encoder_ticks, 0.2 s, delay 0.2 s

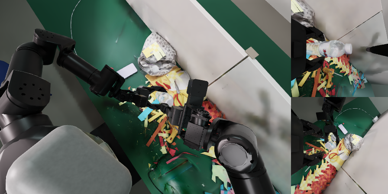R joints -97 -37 86 -109 -144 56 -49, 390 14 316, 18 38 -91, 72 -68 -14, 57. L joints -33 64 -74 -129 37 23 28, 425 75 157, 74 -50 -45, -67 -64 -39, 64. Camera 233 -11 940, 14 19 -97, 81 -58 0
945,1623,3026,810,404,2686,1492,57,1670,2773,1208,575,2464,2304,2363,64

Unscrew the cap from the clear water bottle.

955,1629,3028,817,423,2684,1501,57,1667,2769,1208,578,2463,2305,2358,23
